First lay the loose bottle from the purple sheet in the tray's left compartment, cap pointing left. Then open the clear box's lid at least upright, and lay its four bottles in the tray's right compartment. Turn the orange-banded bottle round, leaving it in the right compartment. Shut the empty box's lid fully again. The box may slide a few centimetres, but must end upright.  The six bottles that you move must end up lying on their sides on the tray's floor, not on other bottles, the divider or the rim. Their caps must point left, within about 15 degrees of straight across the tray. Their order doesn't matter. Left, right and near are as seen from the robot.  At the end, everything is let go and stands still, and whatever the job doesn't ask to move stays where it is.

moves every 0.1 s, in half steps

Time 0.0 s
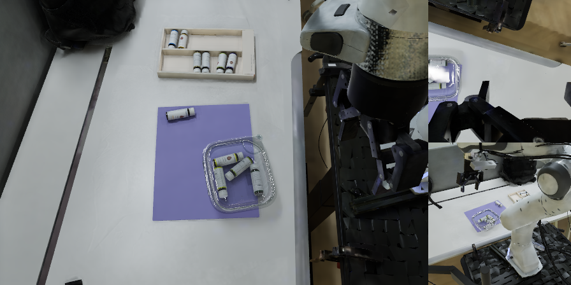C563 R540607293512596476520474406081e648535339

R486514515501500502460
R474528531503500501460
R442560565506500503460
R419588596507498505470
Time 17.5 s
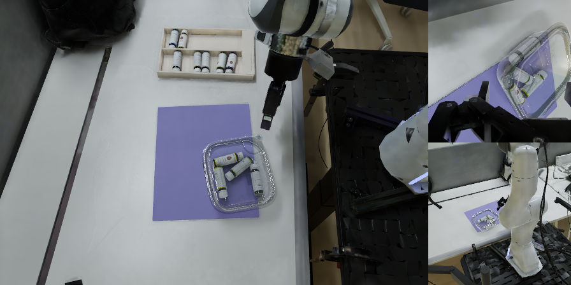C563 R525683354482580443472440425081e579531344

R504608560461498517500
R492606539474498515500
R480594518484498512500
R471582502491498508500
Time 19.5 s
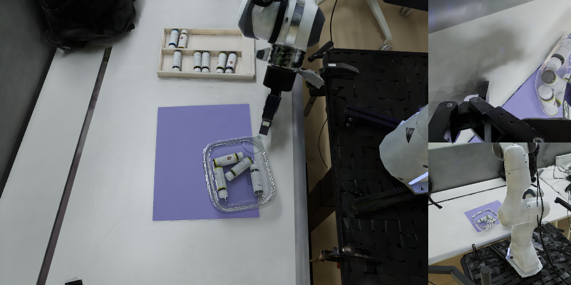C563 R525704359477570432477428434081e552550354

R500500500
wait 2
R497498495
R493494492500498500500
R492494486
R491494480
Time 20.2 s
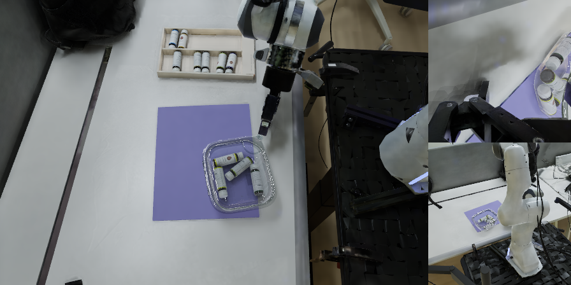C563 R524704358477569432478428434081e551550354

R490484478
R490476478
R488462479
R486448480
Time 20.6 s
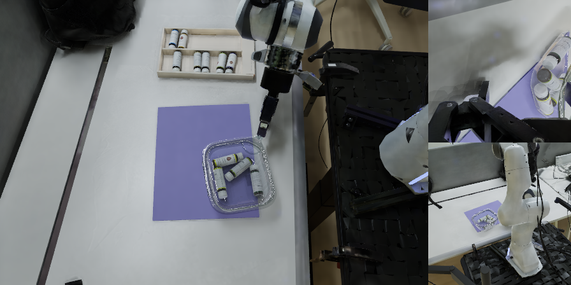C563 R523703357477569431479427435081e552549353

R485434481
R487424482
R487414482
R486408483
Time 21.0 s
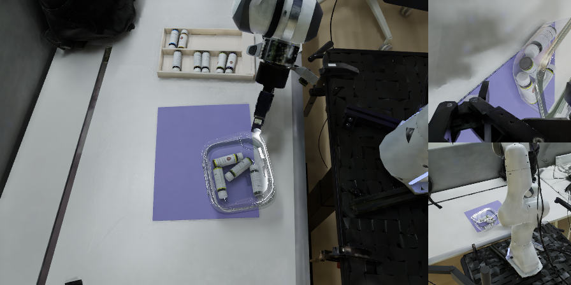C563 R518695356476568431479427435081e557544351

R477402483
R469400481
R453398478
R442400478504500495500
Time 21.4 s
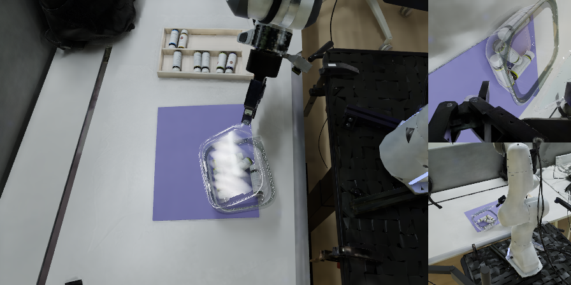C563 R511683354476568431479426436081e566538348

R422412473516500491500
R408426472529500486500
R398444466540500482500
R391456463546498481500
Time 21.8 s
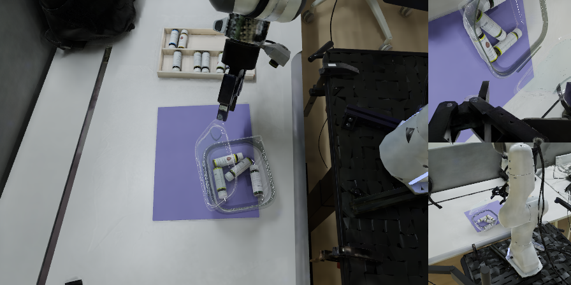C563 R496673352479577440475436427081e572533343

R399470468545500482500
R408480479542500485500
R428490490536502486500
R443498498530502488500
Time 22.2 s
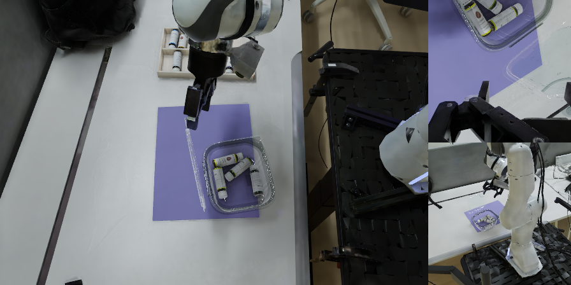C563 R482669347485588455472453416081e572533337

R493502508528502489500
R538502515526500490500
R576508508532486496500
R602508493537470500500
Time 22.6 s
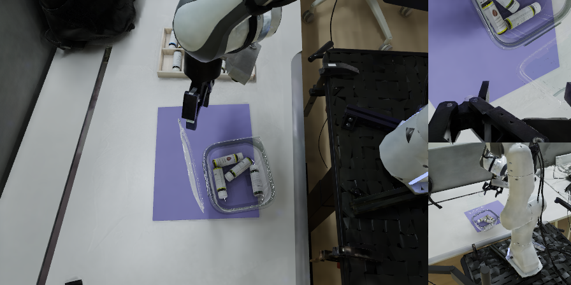C563 R485671350490594468474466410081e573532336

R608520459546438508500
R603532430553410516500
R593542413551392517500
R587548407549386514500
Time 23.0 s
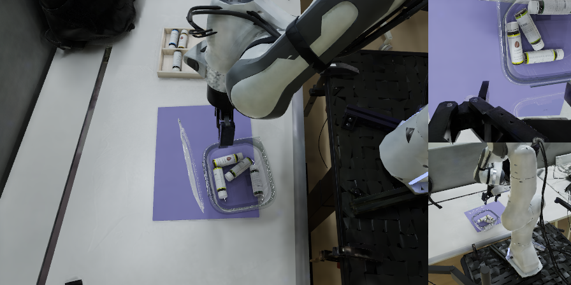C563 R496677345494599487508488401081e579530333

R574542424541398507500
R561534438534412504500
R543520455524436502500
R530512467517454502500
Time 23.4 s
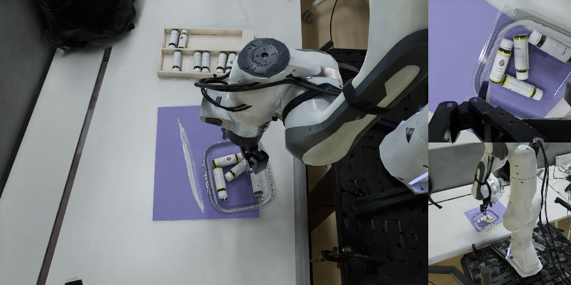C563 R506684334496600505556507418081e580530330

R517504481510474501500
R508500491506488503500
R504498495502494503500
R504498495
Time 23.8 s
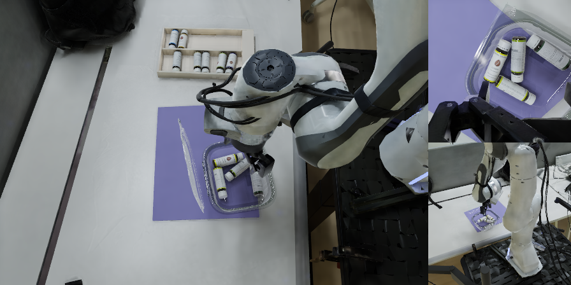C563 R507685333496600508562509422081e580530330

R503498494
R503498494
R504498495
R504496495
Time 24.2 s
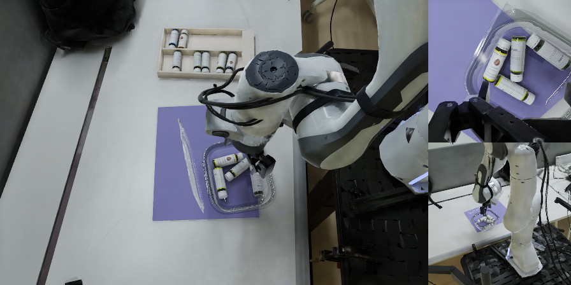C563 R508685333495600508563510423081e580530329

R503496498
R501496497
R501494497
R502494499
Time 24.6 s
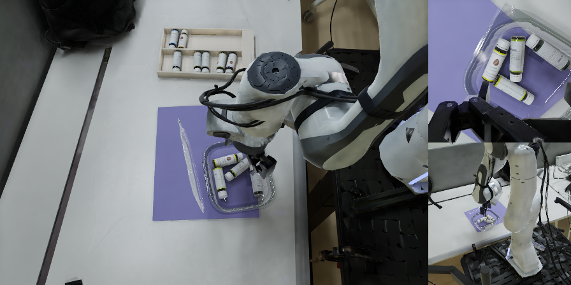C563 R508685333494599508563510423081e580530329

R502494499
R502496499
hold
hold
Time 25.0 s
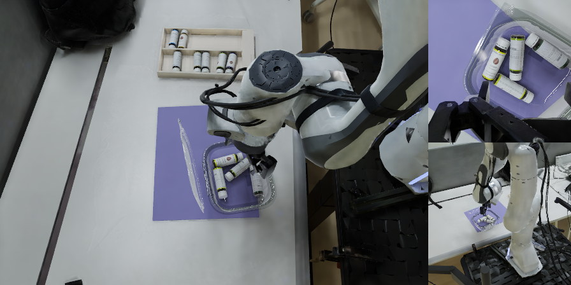C563 R508684332494599508563510423081e581529330

hold
hold
hold
R497522502498502497460
R492544502493502492460
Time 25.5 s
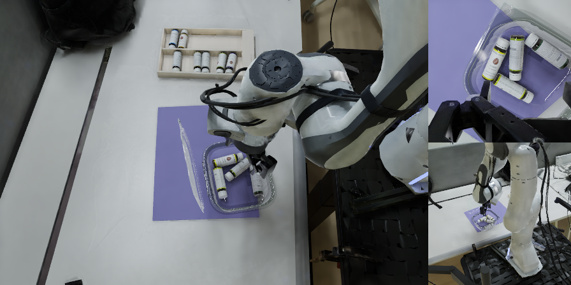C563 R508684332494600507563509423074e580530329

R489572504490502490460
R481596506488500486462
R475606509490498490471
R474606508493498492480
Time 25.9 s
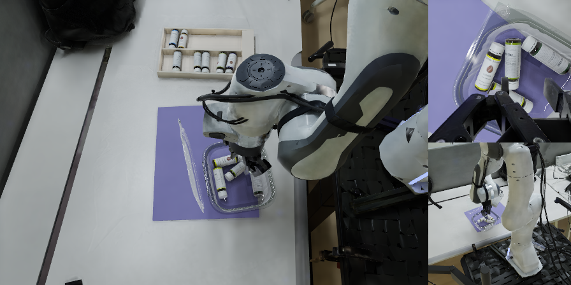C563 R508693333499600502562502421037e571534328

R480594505495498496489
R483580498
R485566497
R486556496
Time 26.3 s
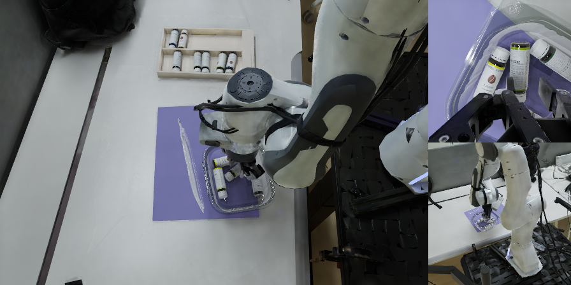C563 R507702333501600501562500422030e561539328

R488550495
R489548497
R491540496
R492532498
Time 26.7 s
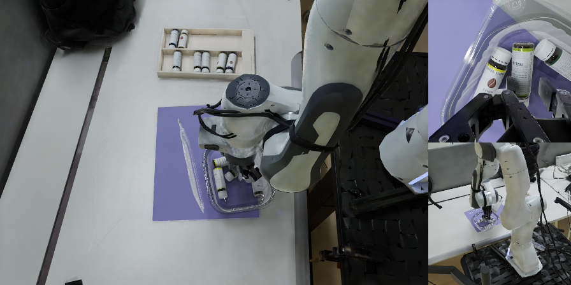C563 R507706333501600501562500422030e558542328

R492526498
R492522498
R494520497
R494520497
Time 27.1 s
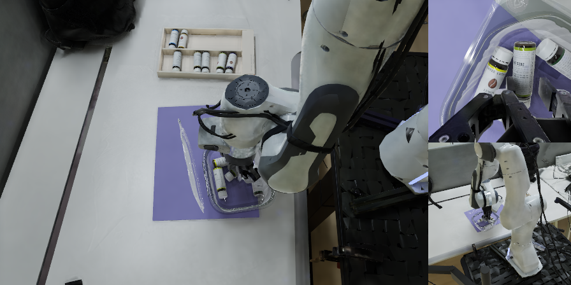C563 R506707333501600501562500422030e557543328

R495518498
R496514500
R497510499
hold
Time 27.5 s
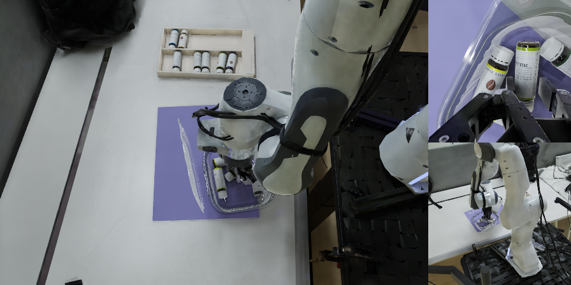C563 R506709333501600500562499422030e554544329

hold
R502496499
R502496499
R502496499
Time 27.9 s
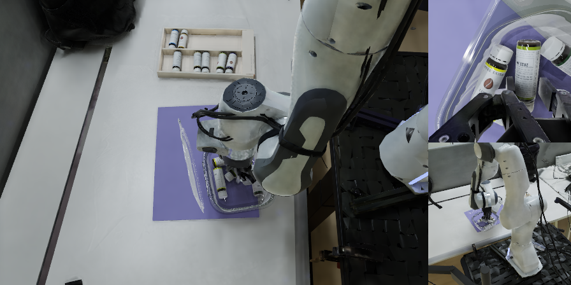C563 R506709333501600500563499422030e554545329

R502496499500500500469
R502496499500500500469
R502496499500500500471
R503496501500500500476
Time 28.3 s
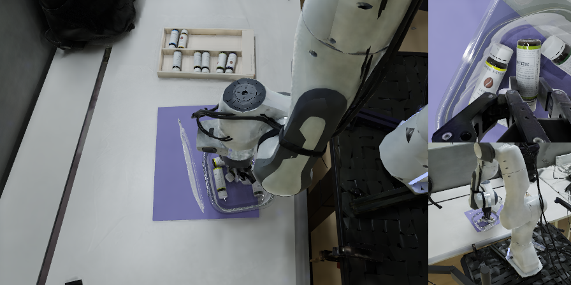C563 R505709333501600500563499422023e554544329

R503496501500500500477
R503496501500500500477
R503474501
R503452501
R503414501
R507384501
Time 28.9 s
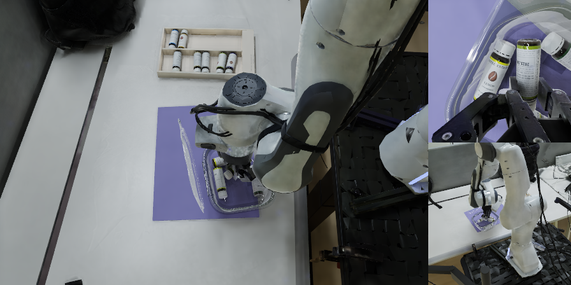C563 R504704334500600500562500422023e559541329

R512362509
R517350518502498499490
R526382570505490497490
R535416618507484496490
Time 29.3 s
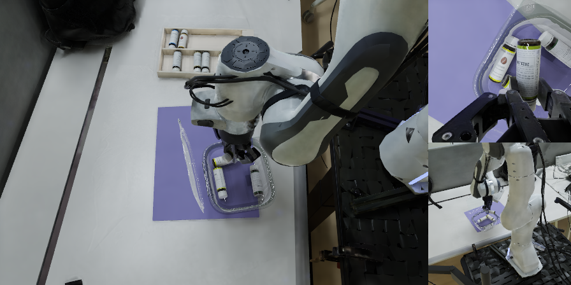C563 R503686339499600501565501424023e574532331

R538456660509478495490
R535482683510472494490
R527500694512464493490
R520510693513460495490
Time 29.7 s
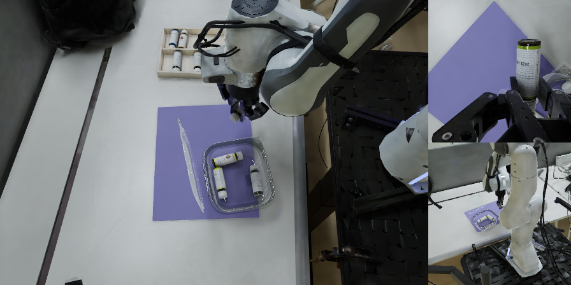C563 R508683365500600504574503433023e578530338

R506520694515454494490
R496530695518450492490
R489538699520448491490
R486542703520446491490
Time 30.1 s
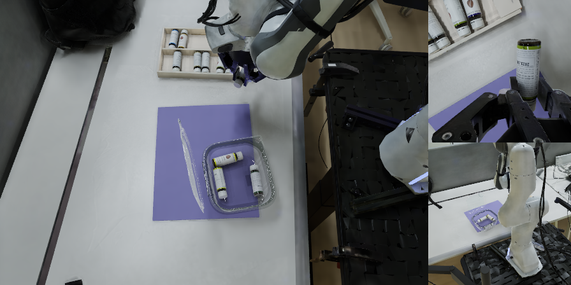C563 R510685392500599511588505452023e573533345

R486544706521446488490
R486544706520446486490
R482544692518448487490
R480544677516452488490
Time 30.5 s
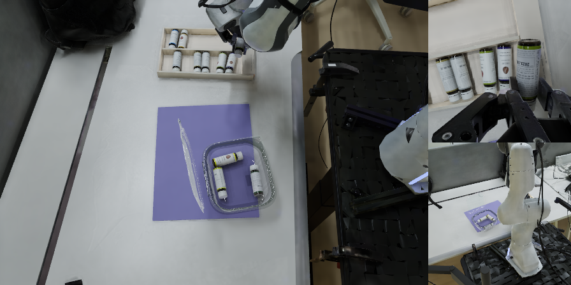C563 R511689420501598519597504476023e565540355

R479540650515458489490
R481536628512464489490
R480530594509472492490
R481524568508478493490
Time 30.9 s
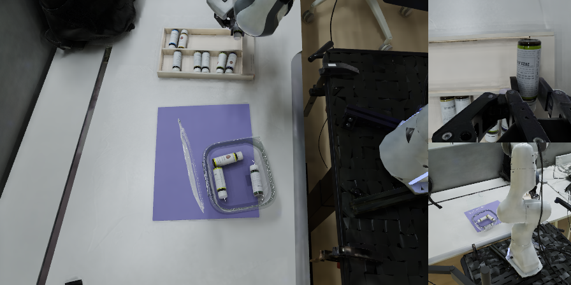C563 R510692438501597524600501491023e560546363

R484518541504484495490
R486514524503490498490
R487512514503492498490
R490510510503494498490
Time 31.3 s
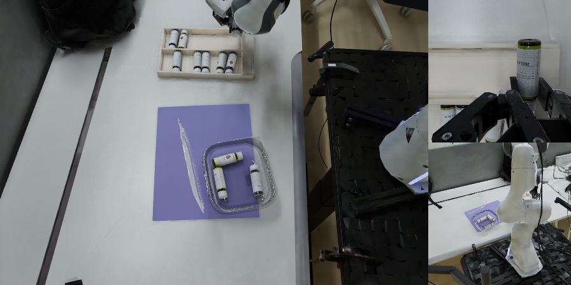C563 R509693441501597525600500495023e559548365

R492510509503494498490
R493510508
R493508508
R497508506
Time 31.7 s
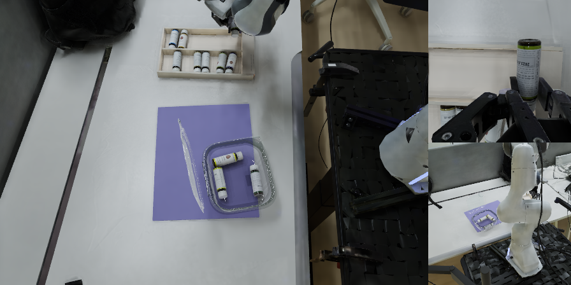C563 R508694442501597526600499498023e558549365

R498504504
hold
hold
hold
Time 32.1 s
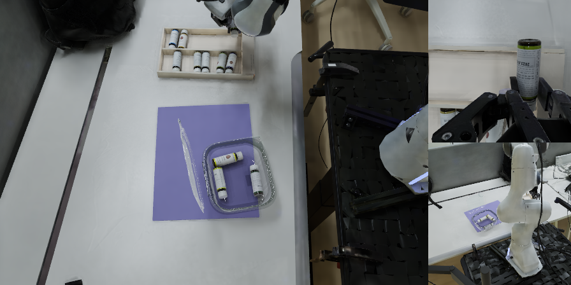C563 R508694442501596526600499497023e558550366

hold
hold
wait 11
R520502498
R536506495500502500490
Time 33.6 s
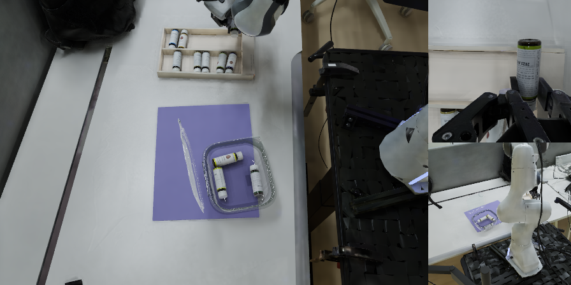C563 R508695442501596526600499497022e558550366

R559516494
R573524491503504501490
R561538493
R540550493
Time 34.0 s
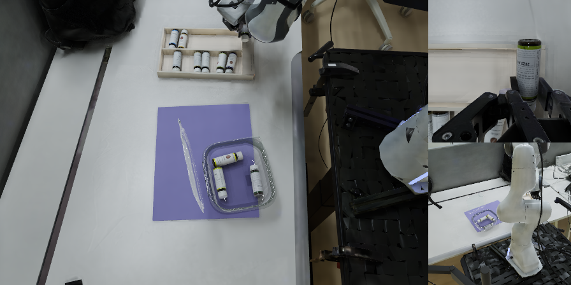C563 R517699441501596526600500495022e559550367

R519550496
R506548503
R501538502
R498528497
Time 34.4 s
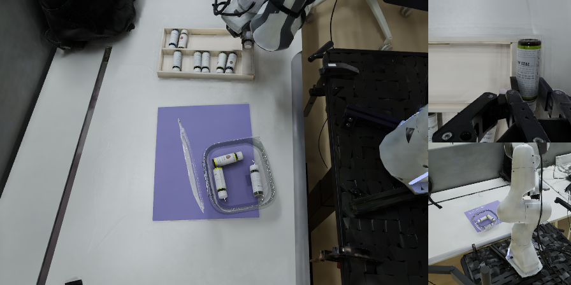C563 R519703439501596526600500495022e557552368

R497524490499500498490
R497528486
R497534486492500498490
R497540486486500499490
R498544488477500499490
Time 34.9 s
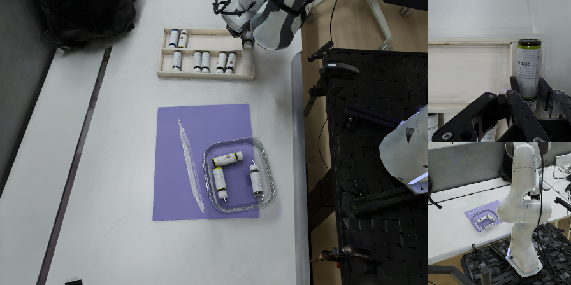C563 R519703439500597524600501494022e559552370

R498546488471498498490
R498546488473498497490
R498546488476498498490
R498546488482498496490
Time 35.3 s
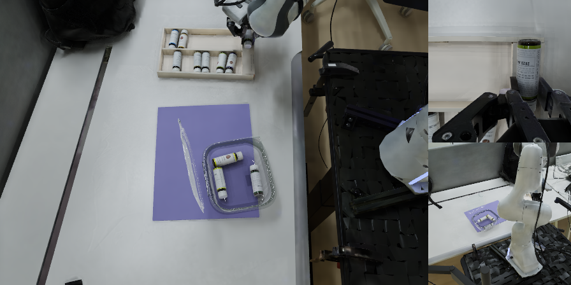C563 R518704440500599515600501495022e565551377

R498544488486500496490
R498544488491500496490
R498544488491500496490
R498544488492500498490
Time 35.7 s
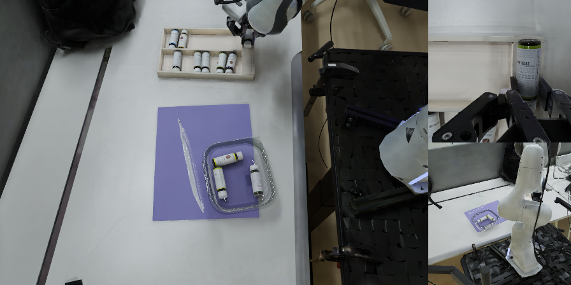C563 R518704440500599513600501495022e566551378

R498544488492500498490
R498544488492500498490
R498544488492500498490
R498524488492500498490
R497502486492500498490
R490478490495500496490
R484454493500500496490
R464446505513500495490
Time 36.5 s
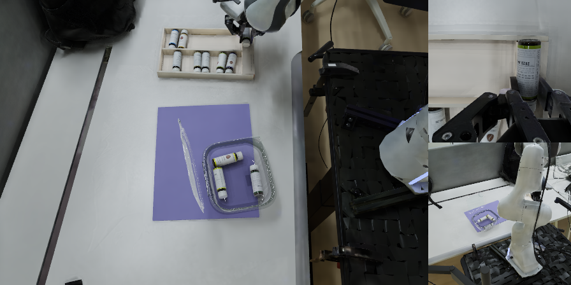C563 R516701440499599514600502495022e566550376

R445446513525500495490
R449460511524500493490
R452476509522500494490
R474490510514502497490
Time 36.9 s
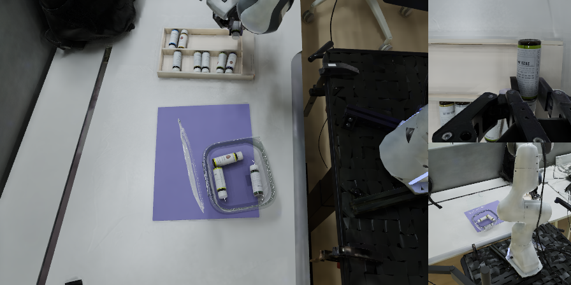C563 R508694440500597524600501496022e562548369

R492498514510502497490
R501504518505502497490
R503506517
R501506513
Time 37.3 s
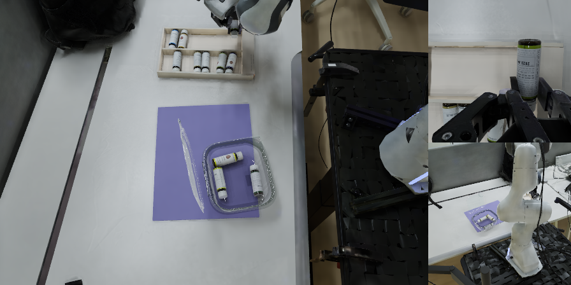C563 R508693440501597525600500495022e561548367

R500506512
R498508508
R496508505
R497508502
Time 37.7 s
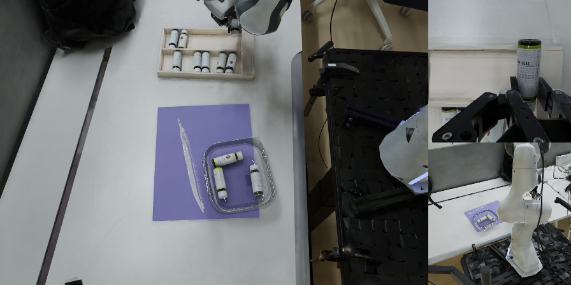C563 R508694441502596527600499495022e560549367

R497506502
hold
hold
hold
